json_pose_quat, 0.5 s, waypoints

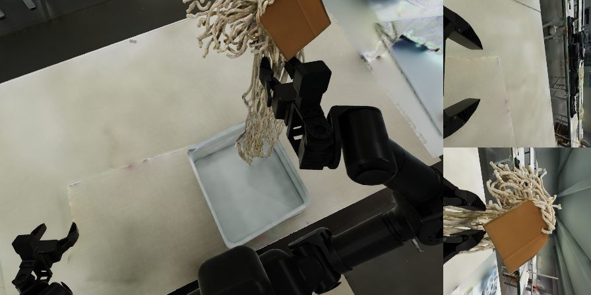R 438 -289 694, 94 -24 -25, -24 -97 0, 35. L 478 432 194, 75 -33 -57, -41 -91 0, 94. Camera 129 -3 1241, 31 -16 -94, -45 -89 0
{"right": {"position": [0.438, -0.289, 0.694], "rotation": [0.076, 0.783, -0.097, 0.610], "gripper": 0.035}, "left": {"position": [0.478, 0.432, 0.194], "rotation": [0.094, 0.868, -0.185, 0.452], "gripper": 0.094}}

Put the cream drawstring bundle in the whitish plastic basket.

{"right": {"position": [0.453, -0.263, 0.666], "rotation": [0.074, 0.792, -0.096, 0.598], "gripper": 0.000}}
